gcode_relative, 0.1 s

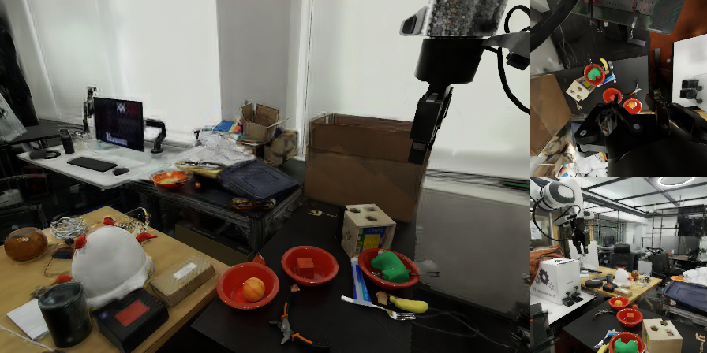R 414 112 488, 7 -9 -99, -17 98 -10, 65. Camera 273 594 611, 68 -63 -37, -67 -74 1

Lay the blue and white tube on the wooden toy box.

G91 G1 X3.6 Y-4.0 Z-13.5 A0.0 B-0.4 C-2.1 S59.4
